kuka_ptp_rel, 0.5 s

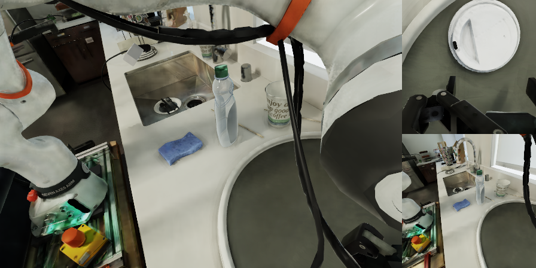R joints -37 34 -14 -88 8 122 -73, 462 -527 57, -2 -1 -100, -34 94 -1, 85. Camera 283 -482 415, 20 71 -67, 89 -41 -18

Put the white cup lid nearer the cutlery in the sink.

PTP_REL {A1 0.02, A2 0.12, A3 -0.10, A4 0.20, A5 0.06, A6 -0.11, A7 -0.06}
